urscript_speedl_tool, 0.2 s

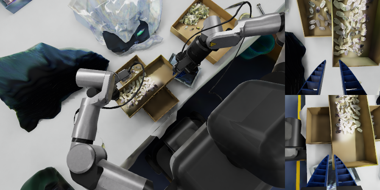R 171 872 266, -37 87 -32, -64 1 77, 14. L -145 872 178, 7 100 5, 66 -1 -75, 35. Camera 1007, 0 98 18, 100 0 0

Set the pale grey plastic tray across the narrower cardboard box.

speedl(in_tool([-0.067, 0.029, -0.119, -0.19, -0.37, 0.68]), a=5) # right
rq_move(218) # right
speedl(in_tool([-0.123, -0.002, -0.110, -0.02, 0.14, -0.02]), a=5) # left
rq_move(166) # left
